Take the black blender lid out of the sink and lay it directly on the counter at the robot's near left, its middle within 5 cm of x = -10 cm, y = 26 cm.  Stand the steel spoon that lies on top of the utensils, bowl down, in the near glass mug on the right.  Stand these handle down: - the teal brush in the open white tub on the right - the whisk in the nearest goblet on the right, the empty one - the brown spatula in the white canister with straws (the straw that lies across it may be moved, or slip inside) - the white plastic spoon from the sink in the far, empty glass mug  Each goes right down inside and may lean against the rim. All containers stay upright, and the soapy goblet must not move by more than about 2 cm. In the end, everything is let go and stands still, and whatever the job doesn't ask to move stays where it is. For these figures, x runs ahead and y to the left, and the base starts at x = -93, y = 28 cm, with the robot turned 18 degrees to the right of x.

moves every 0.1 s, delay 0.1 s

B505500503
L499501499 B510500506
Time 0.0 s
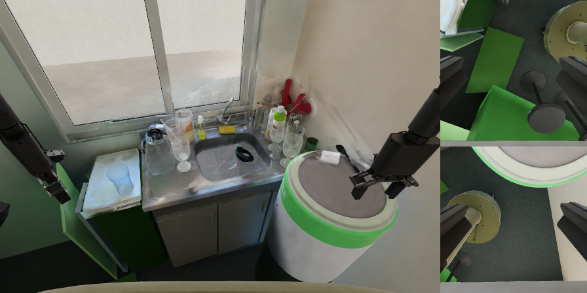C541 R606620336501600498600499502079e641581304 L395618338500600499575499434079e366585306 E500541

L499501499 B515500508
B518500509
B519501510
B519501510
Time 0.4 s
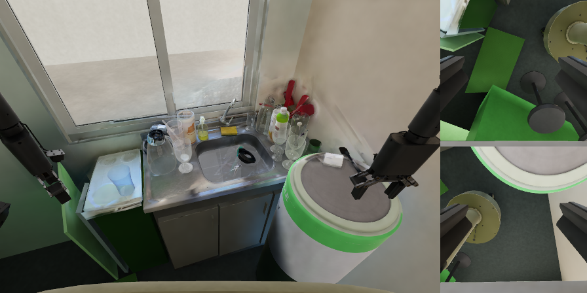C540 R602619337501600499600499502079e637581305 L392617340500600499575499433079e363584308 E500541

B519501510
B519501510
B519501510
B519501510
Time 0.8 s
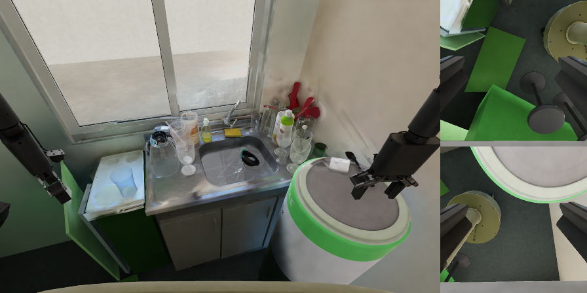C542 R602623333501600499600499503079e638584301 L392621334500600499575499434079e363588302 E500541

B519501510
B519501510
B519502510
B519502510
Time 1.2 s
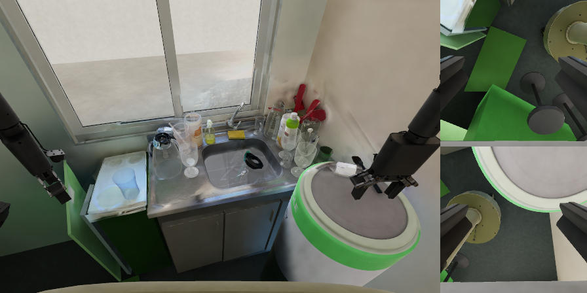C541 R604623335501600499600499503079e640585302 L394621336500600499575499434079e365588305 E500541

B519502510
B519501510
B520501511
B520501511
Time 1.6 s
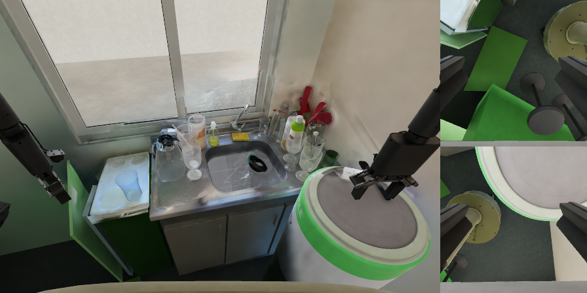C541 R607622333501600499600499503079e643584301 L397620334500600499575499434079e368587302 E500541

B520501510
B519502510
B519502510
B519502510
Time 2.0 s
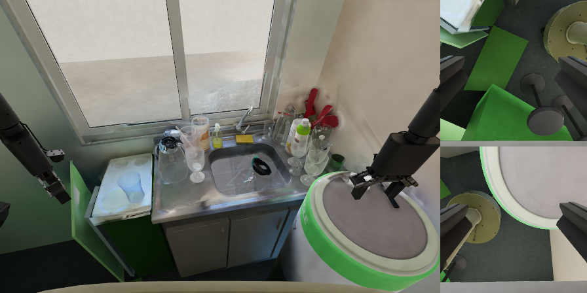C542 R603623331501600498600499503079e638585299 L393621334500600499575499434079e364588302 E500541

B519501510
B519501510
B519501510
B519501510
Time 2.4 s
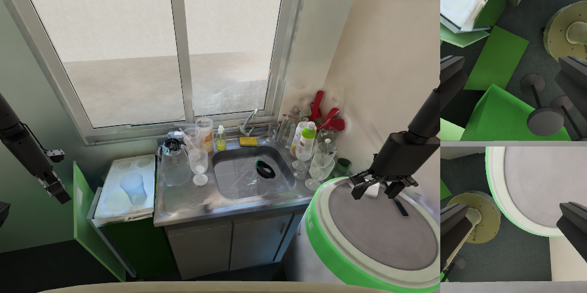C541 R607623337501600499600499503079e642585305 L397621338500600499575499434079e368588306 E500541

B519501510
B519501510
B519502511
B519502511
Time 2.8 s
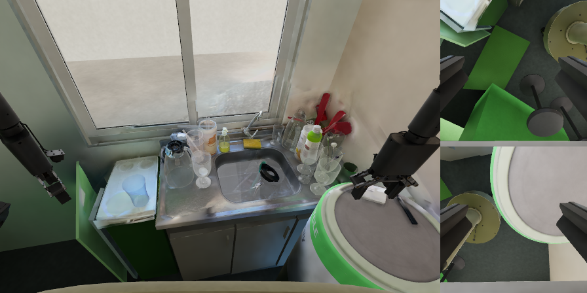C541 R606618335501600498600499502079e642579302 L396615337500600499575499434079e367582305 E500541

B519502510
B519501510
B520501510
B520501510
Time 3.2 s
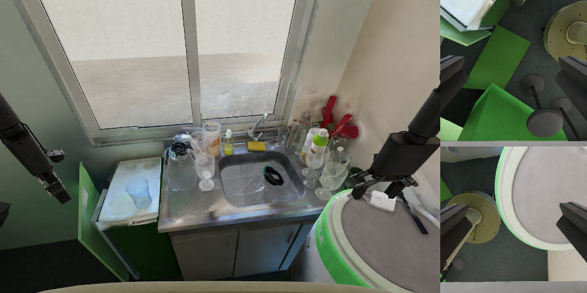C541 R597621340501600499600499504079e633583308 L387619338500600499576499435079e358586306 E500541

B520501510
B519501510
B519501510
B519501510
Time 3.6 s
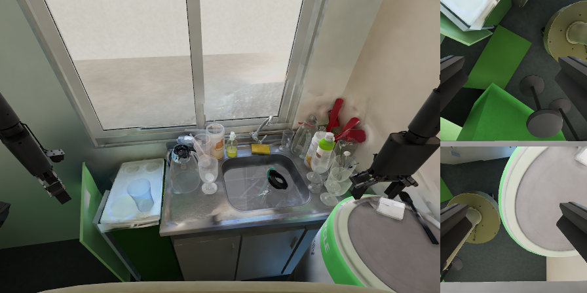C541 R604621333501600498600499503079e639582301 L394619335500600499575499434079e365586303 E500541

B519502511
B519502511
B519502510
B519501510
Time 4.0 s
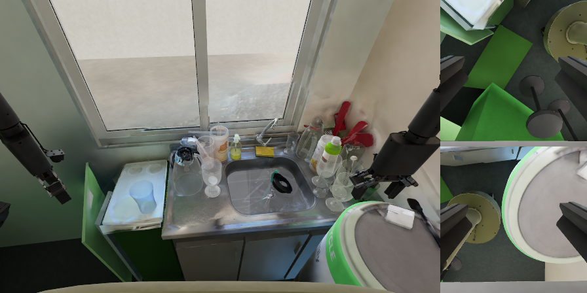C541 R604621336501600499600499504079e640582304 L394619336500600499576499434079e365586304 E500541

B519501510
B519501510
B520501510
B520501510
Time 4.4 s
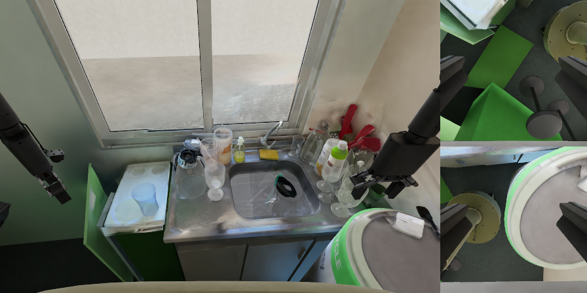C540 R603620336501600498600499503079e639582304 L393618338500600499575499434079e364585307 E500541

B520501510
B520501510
B519501510
B519501510
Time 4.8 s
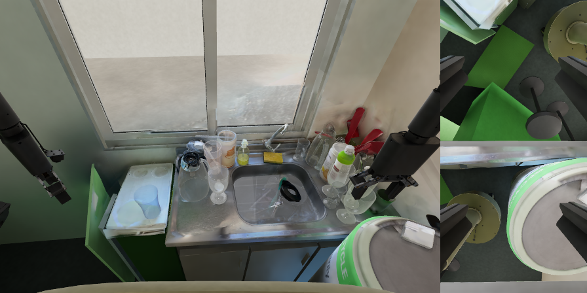C542 R600622338501600499600499503079e635583306 L390620339500600499575499434079e361587307 E500541

B519502510
B519502510
B519502511
B519501511
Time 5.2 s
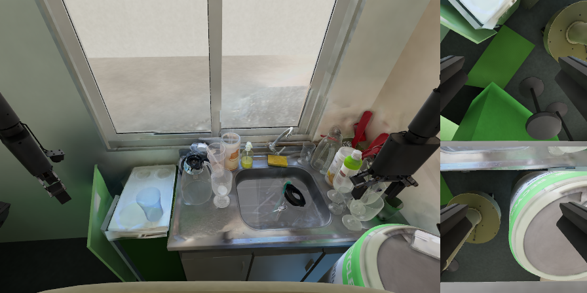C542 R600623336501600499600499504079e636585304 L389621335500600499576499435079e361588303 E500541

B519501510
B519501510
B519501510
B519501510
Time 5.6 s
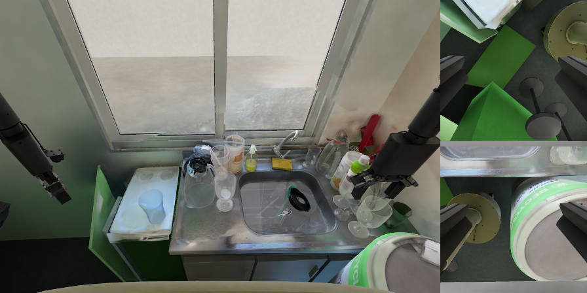C540 R604624339501600499600499504079e640585308 L393622339500600499576499435079e365589307 E500541

B520501510
B520501510
B520501510
B520501511
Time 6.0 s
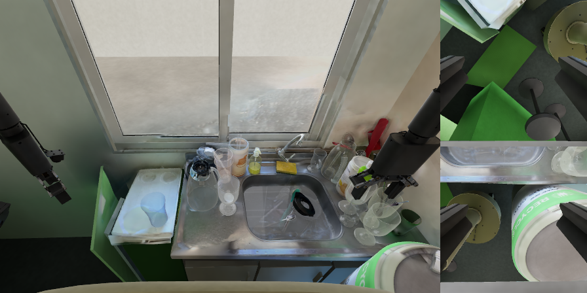C541 R604620337501600499600499503079e639581305 L394617338500600499575499434079e365585306 E500541

B519501511
B519501510
B519501510
B519501510
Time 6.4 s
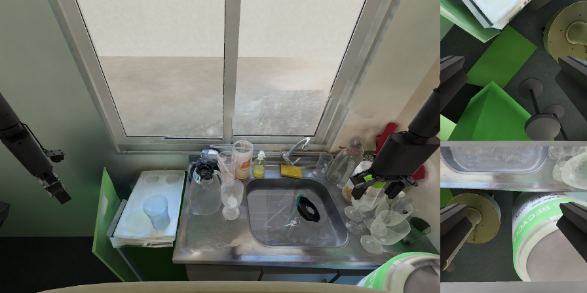C541 R604620333501600499600499504079e640582301 L394618333500600499576499434079e365585301 E500541

B519501510
B519502510
B519501510
B519501510
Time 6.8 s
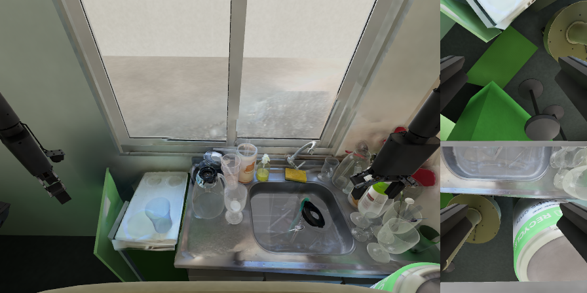C541 R603617337501600498600499502079e639578304 L393615339500600499575499434079e364582308 E500541

B520501510
B520501510
B520501510
B520501511
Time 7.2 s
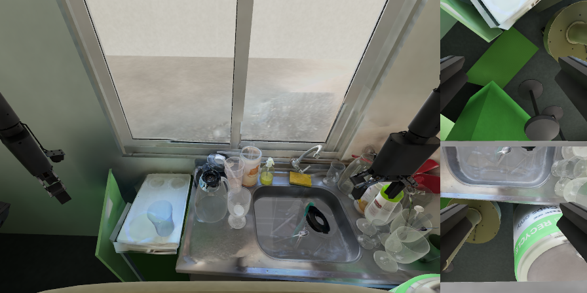C541 R601619337501600499600499503079e637581305 L391617337500600499575499434079e362584305 E500541

B519501511
B519501510
B519501510
B519501510
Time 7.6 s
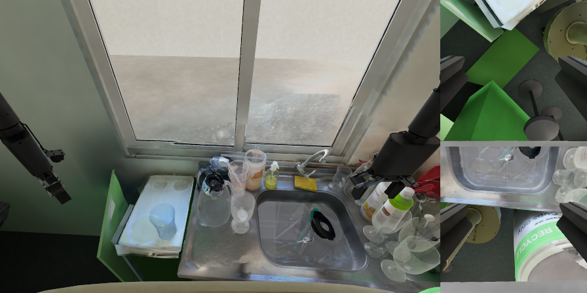C542 R602623333501600498600499502079e638584301 L392621337500600499574499433079e363588305 E500541

B519501510
B519501510
B519501510
B520501510
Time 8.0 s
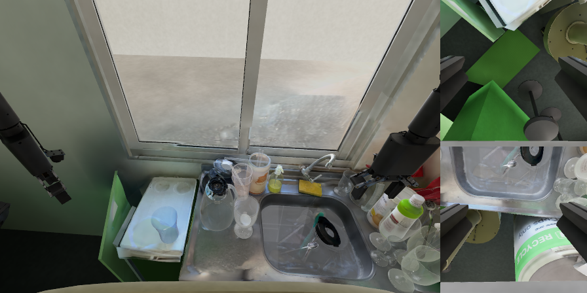C541 R603623335501600498600499503079e638585303 L392621337500600499575499434079e363588305 E500541

B520501510
B520502511
B520502511
B514501508
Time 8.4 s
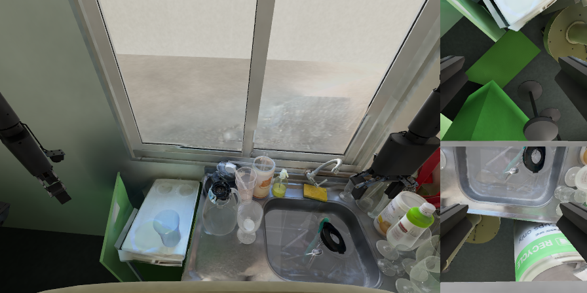C541 R602623336501600498600499503079e638584303 L392621336500600499575499434079e364588304 E500541

B509501504
hold
hold
hold
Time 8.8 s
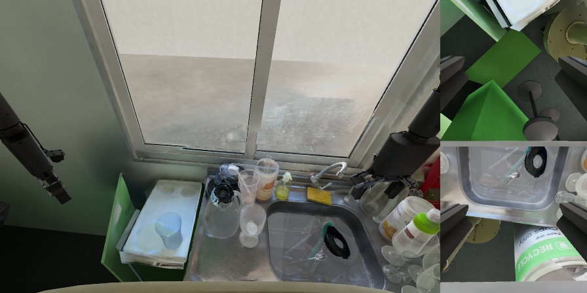C541 R601625331501600498600499503079e636586299 L391623333500600499575499434079e362590301 E497542

E343524
E343524
E385510
E454501
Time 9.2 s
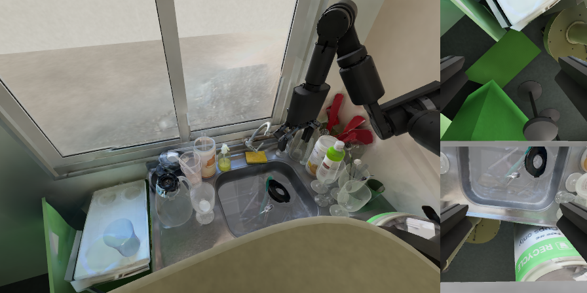C545 R562620365502600499592499540079e607581348 L367618288501600499594499467079e351585248 E478546

E492500
hold
hold
R500498500500492502500 L500499500502500501500
R500497500501485505500 L500497500504500502500
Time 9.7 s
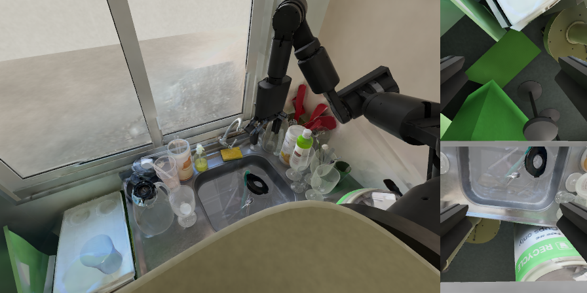C545 R536618375501600499583499556079e584580366 L355616268501600500598499482079e346583225 E469546

R500497500501484506500 L500497500505500503500e488491484
R500497500501483505500e527486501 L500496500505500503500e484488479
R500496500502483505500e528483501 L499496499505500503500
R501495501502483506500 L499496500505500503500
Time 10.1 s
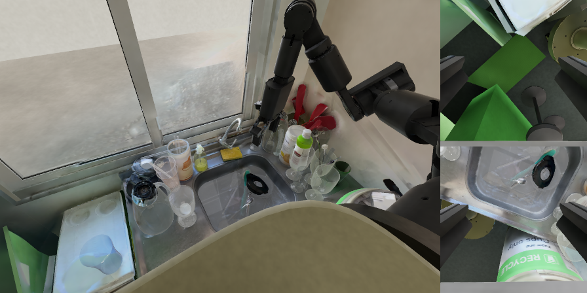C545 R536617375494600500566504575079e591578366 L355615268497600506598504482079e342579219 E469546

R500496501502484505500 L500496501505500503500e477474476
R499498501503484505500 L500498501505500504500e465438447
R499498500503483505500e517500500 L497497497505500504500e477406431
R500498500503483505500e519499499 L497496497506500504500e494456463
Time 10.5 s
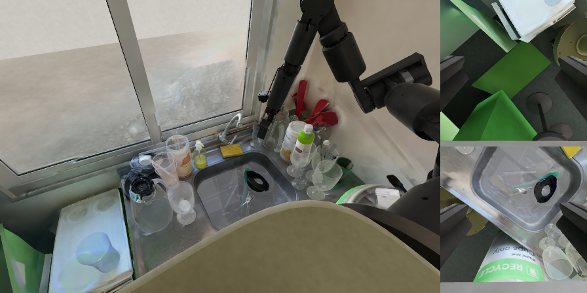C546 R532610375486599501546505589079e593573367 L354608267493599511598509483079e333560205 E469546

R501496501504484506500 L497494499504499502500
R500500500503491503500 L501501500504500502500
R500500500503491503500 L501500501503500501500
R499500500502493502500 L502501499504500503500
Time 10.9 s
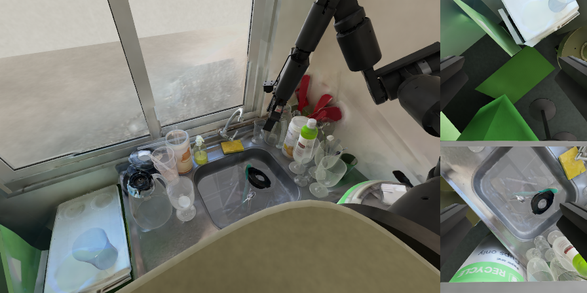C545 R538603375479598503526503597079e603568366 L355600271490598518598513482079e333549204 E469546

R500498501502491503500 L502499499505500504500e504539522
R499498500504485505500 L501499500505501503500e506546528
R500499500503491503500 L502501499505501503500e508547531
L502503499504500503500e507534525
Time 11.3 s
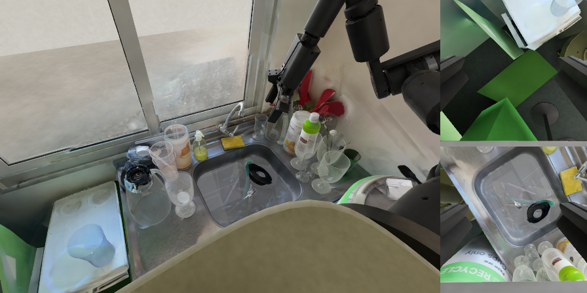C546 R536595376474597503508499600079e602565368 L356592267488597521598516485079e336551205 E469546

Re504498499 L502503500503500502500e505521516
Re509495498 L502502500
L501502500e498494493
Le496488488
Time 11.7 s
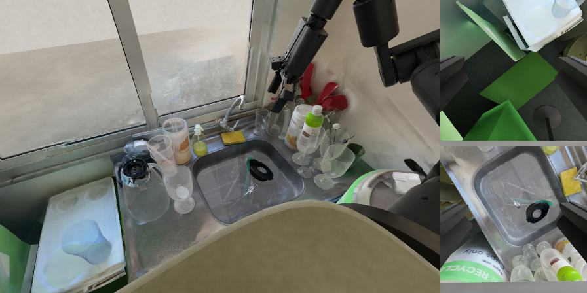C546 R536583374474597503508499600079e602552366 L356580267486596524597518484079e337549214 E469546

R500498500 Le496488488
R500498500 Le496488488
Le496488488
Le496488488
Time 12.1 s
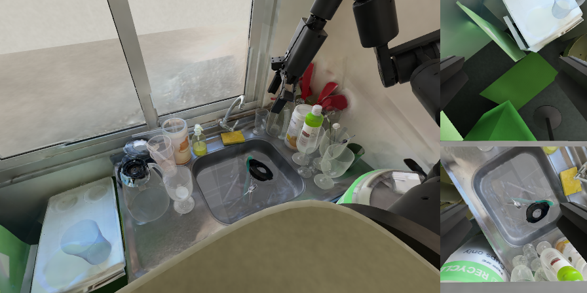C546 R536583374475597503508499600079e602553366 L356580267486596524597518484079e337549214 E469546

Le496488488
Le496487489
Le496487489
R498504501e500501500
R491513502497499500500e500505500
